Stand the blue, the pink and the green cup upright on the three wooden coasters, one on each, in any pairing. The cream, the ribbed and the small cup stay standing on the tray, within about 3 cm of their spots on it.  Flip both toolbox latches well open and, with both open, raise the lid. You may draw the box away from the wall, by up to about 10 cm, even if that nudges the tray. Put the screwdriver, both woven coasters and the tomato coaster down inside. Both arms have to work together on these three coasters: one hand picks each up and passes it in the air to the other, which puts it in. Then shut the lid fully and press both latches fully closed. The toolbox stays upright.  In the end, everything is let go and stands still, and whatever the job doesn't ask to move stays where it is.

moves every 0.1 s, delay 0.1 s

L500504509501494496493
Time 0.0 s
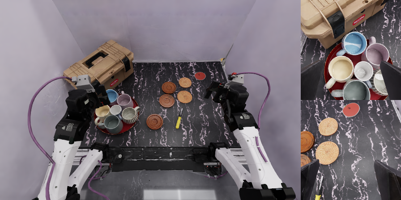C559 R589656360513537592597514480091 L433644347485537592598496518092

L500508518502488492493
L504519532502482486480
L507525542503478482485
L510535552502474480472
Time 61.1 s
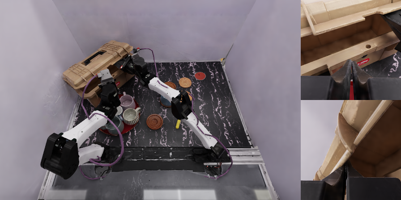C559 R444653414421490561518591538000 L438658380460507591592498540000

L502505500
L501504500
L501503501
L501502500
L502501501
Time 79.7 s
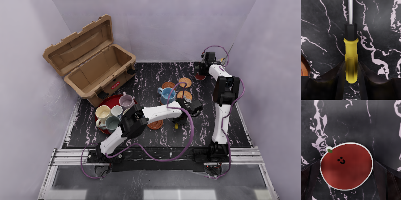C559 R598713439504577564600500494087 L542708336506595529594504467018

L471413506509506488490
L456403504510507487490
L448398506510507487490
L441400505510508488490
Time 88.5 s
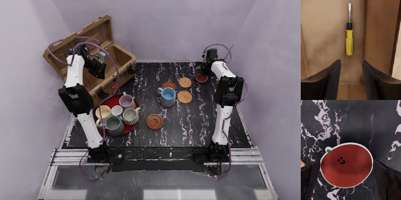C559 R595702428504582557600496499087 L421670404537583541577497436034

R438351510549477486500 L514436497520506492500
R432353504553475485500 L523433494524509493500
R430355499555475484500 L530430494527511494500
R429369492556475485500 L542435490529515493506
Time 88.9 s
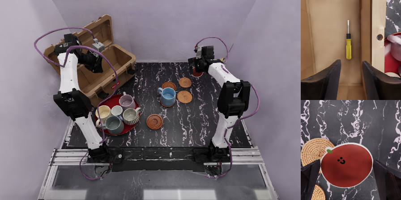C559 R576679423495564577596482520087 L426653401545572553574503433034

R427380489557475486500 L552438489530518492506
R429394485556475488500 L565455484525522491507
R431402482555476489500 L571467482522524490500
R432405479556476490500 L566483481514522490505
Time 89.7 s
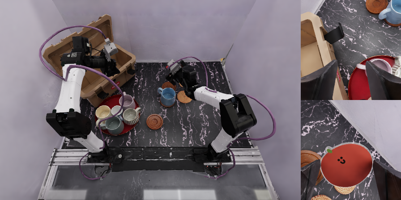C559 R536670407461521589566439543087 L460639387572551547548511413047

R420410456559470494500 L544495487492512496500
R418421454557468493500 L541497495493510497500
R417433451554468492500 L539501502493508498500
R426438453548471494500 L533512505493505498500
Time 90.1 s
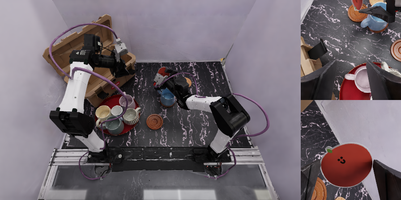C559 R512666398435500576543417537087 L474637382578552535538505408047

R435437456544474497500 L527515507495503499500
R451435464537480502500 L515511508
R462432472531485506500 L507507510
R476429481526490510500 L501507512
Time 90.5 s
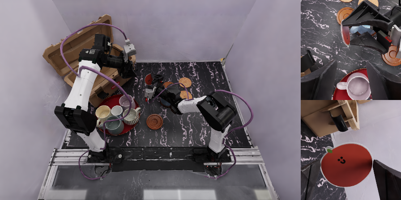C559 R496670389419497559524407529087 L481639381580552529534500406047

R486427485523493512500 L499507512
R492429488521495513500 L499507511
R494432489519496513500 L499507511
R495433489518497513500 L499508510
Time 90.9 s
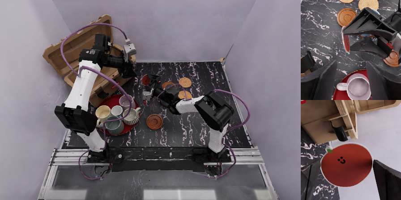C559 R493668388417495556522406525087 L481639382580552530534501406047

R495434489517497513500 L499508508
R496437490516497513500 L499505505
R498445490514497511500 L499501502
R502455492511499509500 L499498500
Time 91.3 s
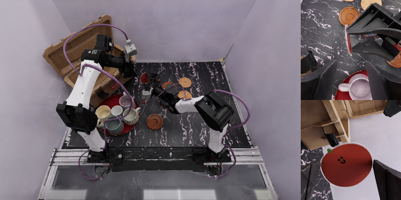C559 R491660387416487553527405518087 L481642384579553530535500406047

R503467494508500507500 L499498499
R503482497504500504500 L499498499
R501497500 L499498499
R500506502 L499498499
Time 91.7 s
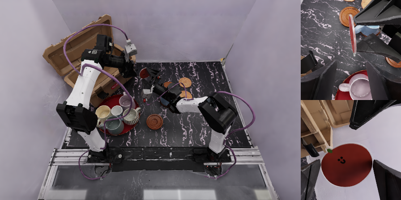C559 R492650385417476550533406510087 L481642384579553530535501406047

R500508503 L500498499
R500508502 L500498499
R500508502 L500498499
R500508502 L500498499
R500508502 L500498499
R500508502 L500498499
R500508502 L500498499
R500507502 L500498499
R500507502 L500498499
R500506502 L507498503502498500500
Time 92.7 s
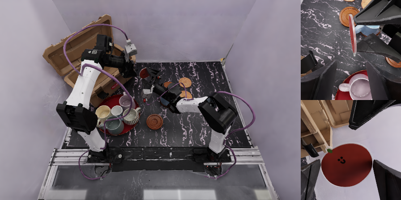C559 R492651385417477551533406511087 L481642384579553530535501406047

R500505501 L513497507505496500500
R500504501 L520503510504496500500
R500504501 L527509511504497500500
R500503501 L526511508502498500494
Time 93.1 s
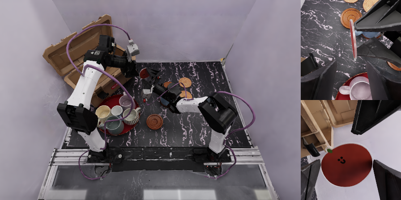C559 R491651385417477551532406511087 L485643386579553532536502407047

R500503501 L522514507501499500494
R500502500 L514511507500499500488
L507509507500499500492
L504508506500498500488
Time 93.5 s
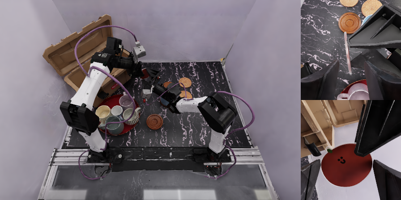C559 R491652385417478551532406511087 L490644386579552532536503407035

L503508506500499500488
L502509506500499500488
L502508505500499501490
L502508504499499501494
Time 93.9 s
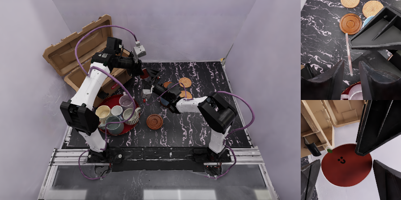C559 R491652385417478551532406511087 L490645387579552533536503407021

L502506503
L502504501
L501502500
hold
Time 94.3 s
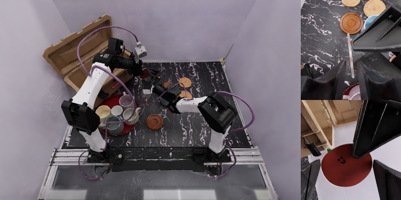C559 R491652385417478551532406511087 L491647387578553533537502407018

L500500499500500500494
L500499499500500500494
L500499499500500500491
L500499499500500500493
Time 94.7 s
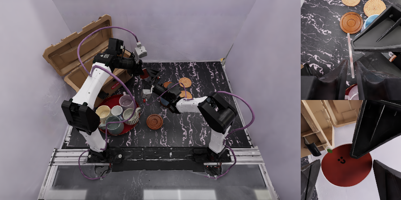C559 R491652385417478551532406511087 L491647387578553533537502407010

L500499499500500500494
hold
hold
hold
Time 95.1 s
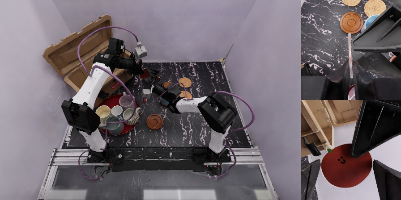C559 R491652385417478551532406511087 L491647388578553533538502407004

hold
L499499499501501499504
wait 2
L499498499
R500498500 L500497499
L500497499
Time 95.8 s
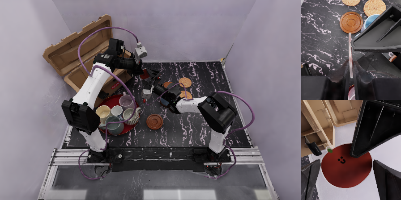C559 R492652385417478551532406512087 L491647388578553533538502407003

R499498500 L500497498
R499498500 L501497498
R499498500 L501497498
R500498500 L501497498
R500498500 L501497499
R500498500 L501497499
R500498500 L501497498
R500498500501500501504 L501497499
R499498500 L501497499
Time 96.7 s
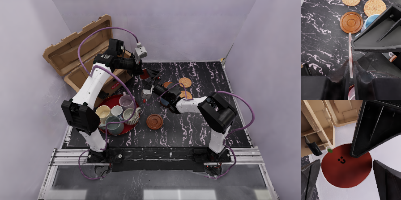C559 R492652385417478551532406512087 L491647387578553533538502407003

R500498500 L501497499
L501498499
L501498499
R500499501500500500514
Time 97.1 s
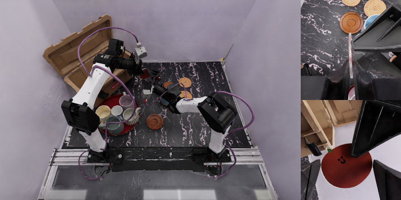C559 R491652385417478551532406511087 L491647387578553533537503407003

R500499501500500500506
R500500501500500500505
L498500502
L497501502499497502500
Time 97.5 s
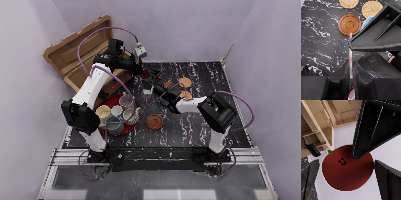C559 R492652385417477551533406511091 L492646387580551531535503406003

L497501503499497502500
L498501502499497502500
L497501503499497502500
R508501495 L497500503500497502500
R517501489501500501500 L498500503
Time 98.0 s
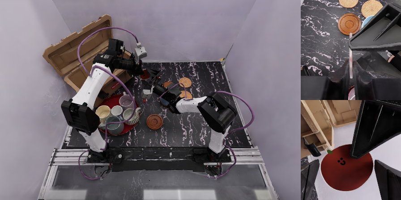C559 R491652385417477551533406511091 L491647387579552531536502407003

R530507485497503502500 L499499503
R543511483494506503500 L500499502
R547515492483512503500 L490496496499500501500
R546514503476519505500 L480496488497501502500
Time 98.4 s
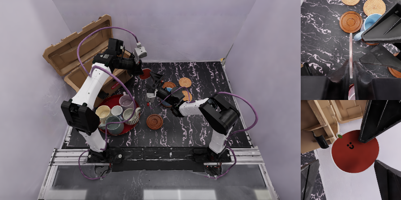C559 R499658381418482554532407517091 L491646387578553533537503407003

R546512511469525507500 L457496487495493510500
R548520513462530507500 L437495487495486518500
R548526511460530506500 L417488491498477527500
R547526509461529506500 L406485491499472533500
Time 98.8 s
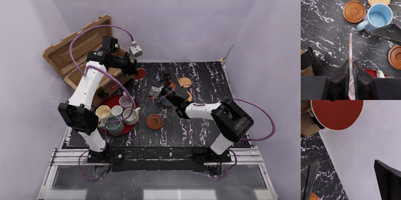C559 R511658384433493574545417532091 L477643386567562539547504412003

R543519507464527506495 L400490493500470536500
R540512505467526506495 L397496495500468537500
R539509503469525506495 L396506495498467538500
R539508501470524506500 L396509495498467538500
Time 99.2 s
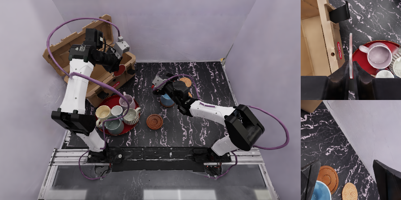C559 R518660387451513586558432544087 L451638386530576557567525431003

R541510501470524505500 L400510498500468536500
R542510500470524505500 L404511500502469534500
R541510498470524505500 L417519500500474529500
R540511496470524505500 L429523503499479525500
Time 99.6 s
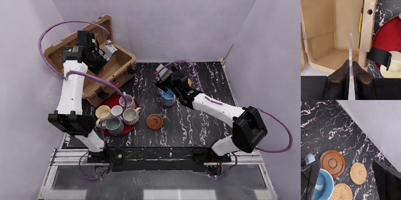C559 R527658390466532589572448546086 L425641384489580559574546451003

R540517496469524504500 L443530507495486519500
R540524495467524503500 L451536509491491514500
R540530494465524503495 L459544515486497507500
R540531491465524503495 L463557521481501502500
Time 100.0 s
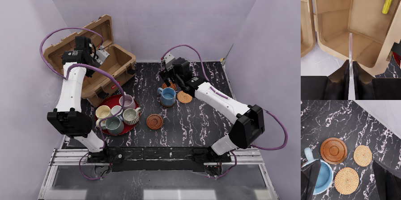C559 R535657393481551584585466540085 L411647385472580553573554458003

R540531492464524505495 L467565526478503499500
R539533492463525506500 L471561527479504497500
R536542494464524507500 L476550524483504497500
R534549494465523508500 L480543520487504498500
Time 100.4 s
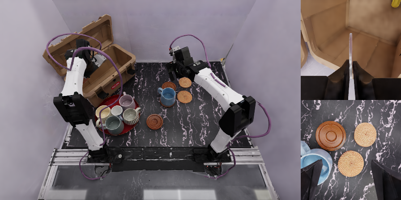C559 R545662398495572569595482525081 L401664394472588538574545450003

R531562491466522508500 L482542518491503500500
R529568491467521508500 L483542518495502503500
R529573493467521508495 L484546519498502506500
R529574495468521508495 L484551520501501508500
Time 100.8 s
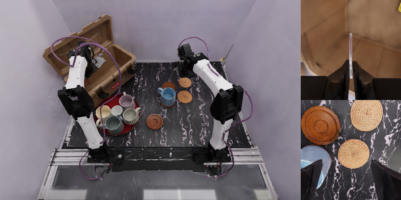C559 R554681401501589546600495507080 L398673400472590535573543447003

R526567498473517507500 L485560514499500509500
R523560499478513505500 L485562511498500509500
R514544497485508503500 L488556509498500508500
R507531498491504501500 L490550506497501507500
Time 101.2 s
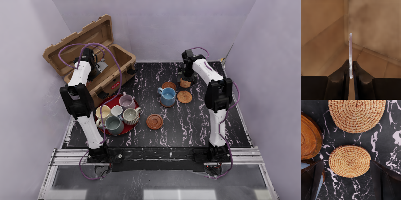C559 R562702404502597525600500491076 L395687403467588534571547448003

R503515494495502500500 L493544500496501505500
R502505495497500500500 L494540495495501504500
R501500495 L496533494495501503500
R501500494 L497527494495501502500
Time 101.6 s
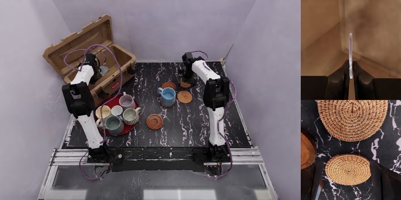C559 R562706405502597523599500490076 L394695403465587534570549448003

R501500493 L499524492493501500521
R501500493 L502524488491501498521
R502500493 L504525486489501497540
R502500493 L505526485488501496524
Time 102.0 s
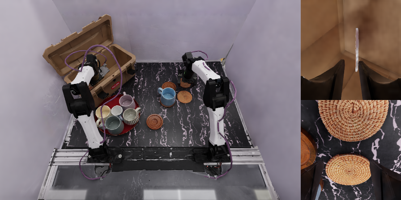C559 R562706405502597523599501490076 L394696403465587534570548447029

R502500494 L506525485488502495540
R502500494 L507522487490501494524
R502500495 L507519490491501494540
R501500497 L506517492492501494524
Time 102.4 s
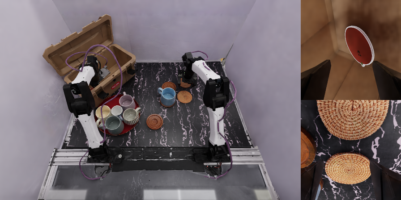C559 R562706403502598521599500490076 L395698401468590529571543444074

R501500498 L505517493493501495518
L504518491493500496500
L503518491494500497500
L502517492494500498500
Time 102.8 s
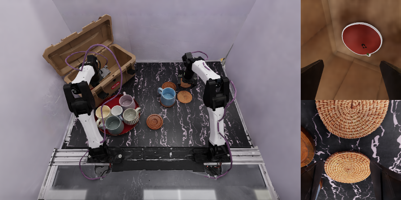C559 R562706403502598521599500490076 L396698401470591528571541443091

L502517492494500498500
L502516493495500498500
L502511494496500498500
L501505496
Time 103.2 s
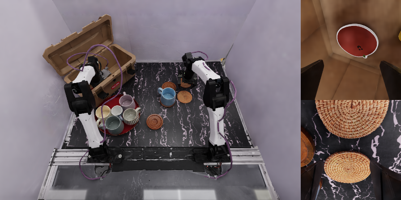C559 R562706403502598520599500490076 L396702400471593524572538442091

L501502497
L500501498
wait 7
R501506505501501500495 L500490495498500500494
R501513510502500500495 L500478492496500500494
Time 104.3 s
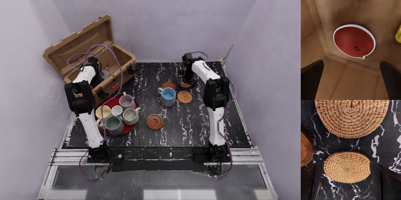C559 R562706403502598520600500490075 L397702399472593523572536441091

R501518510502500500495 L499465496499500500488
R501522508 L497451505505500501488
R500527502499500500500 L498445508512499503488
R500528499 L500442505516498503488
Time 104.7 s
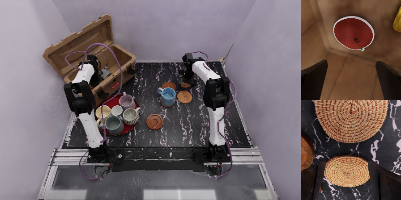C559 R563708404502598522599500490071 L397696399472594521572535440074

R500523500 L505431498522497504488
R500518501 L509421493526497505488
R498513501 L515415484528498505488
R497512498 L519410480528499506489
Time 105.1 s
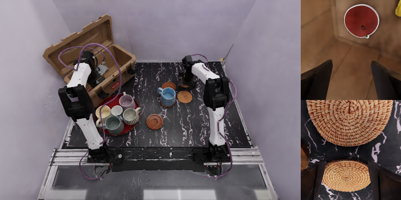C559 R563712403502598521599500490071 L398680394470589535573545449058

R497511493500501500500 L527418463518503504488
R496508491 L532427448507505503493
R500500500500500500500 L500500500500500500500
L500500500500500500500
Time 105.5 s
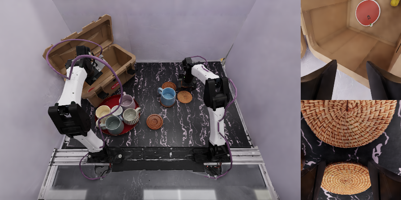C559 R563714401502598520599500490071 L407658383470582550570554453047

R501500502 L493512513
R499501502 L498499506
R499501502 L500481505508500501500
R499501502 L500481505508500501500
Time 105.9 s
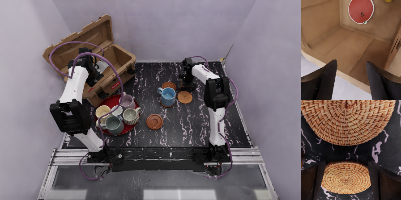C559 R563714401502598520599500490071 L405666385470585543571550451047

R499501502 L500481505507500501500
R499501502 L500483505507500501500
R499503502 L500487505505500501500
R500505500 L499491505504500501500
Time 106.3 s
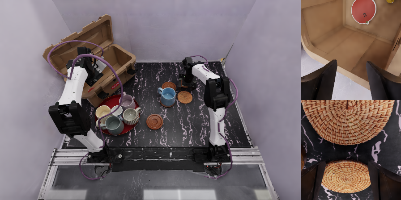C559 R563712402502598521599500490071 L405662385470583547571552453047

R500507499 L499495504
R500506498 L499497503
R500503499 L500497502
L500498501
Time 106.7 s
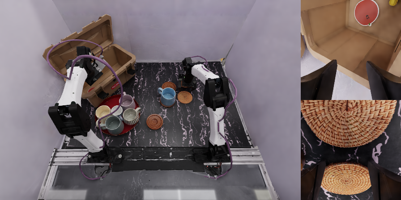C559 R563714401502598519599500490071 L405661386470582549571554454047

hold
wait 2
L500502499
R498501498501500500500 L508498488496502500494
R496502497502500500500 L517493477494505499494
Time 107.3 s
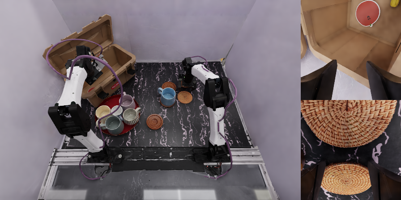C559 R563714401502598519599500490071 L405661386470581549571554454046

R494502488 L533481461492509499488
R494503480 L547469449491513499488
R494503470 L557459443492515500488
R492503462 L559454441493516500488
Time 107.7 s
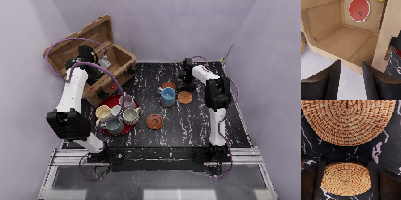C559 R563714399502597523600500490071 L417652377475583550565553446030

R493503459497501500500 L556455443497516503488
R494503458496501500500 L553457445501516505488
R496503470497501500500 L550459449507517509489
R496503479 L547457453513517511491
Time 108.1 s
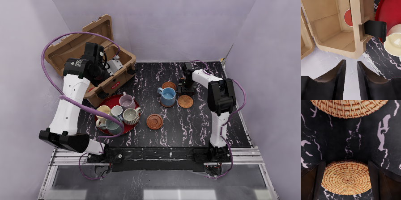C559 R562714389502598522600500491070 L437634363487578561551558437014

R497498486496501500500 L542459460518516512492
R498493488495501500500 L537461466521515512495
R498485488495501499500 L536466473522514511495
R498476491495501500500 L537471478522513511500
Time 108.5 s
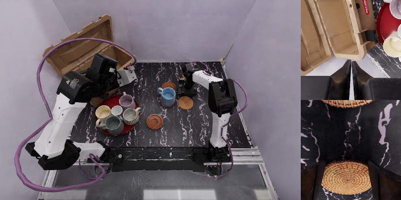C559 R562714387503598518600499491070 L454620350500563578531574441000

R497466497 L546481485519513510500
R497460499 L554488490516513510500
R497463499500499501500 L563498498511512509504
R496468497500497502500 L569506504507512509500
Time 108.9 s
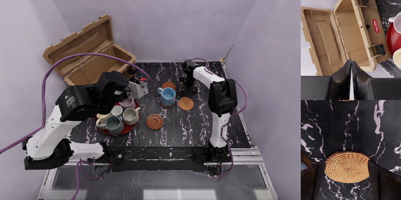C559 R562705389503598518600499491070 L470613343516549586516585449000

R497476490497485504500 L575516512503512508500
R497480485495474506500 L579521516501513507500
R500481479493462509500 L579527518501515505500
R501481475492454511500 L581533517501518503500
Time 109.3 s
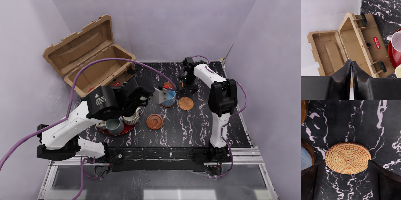C559 R561702386497599512600502508070 L491618346522549584505586449000

R504480477493454512500 L576543516502521503500
R506479480494456512500 L572553514503523504500
R504486486496464511500 L566562513504524505500
R502495489498472509500 L561564513504524504500
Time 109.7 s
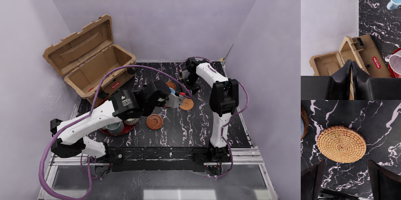C559 R563700382486599501589512545070 L508632350536549580493586450000

R500508491498482506500 L558566514505525503500
R500517492498491504500 L557566514505526502500
R500516492497496503500 L556570516506526503500
R499513494498498502500 L556573516506526503500
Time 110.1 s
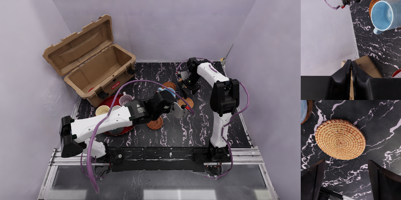C559 R564702379483598497581516556070 L522652353550550571478587455000

R499507498 L556576514506527503500
R499506498 L554577513505528503500
R499506496 L550578512505527503500
R499505496 L546577512505526503500
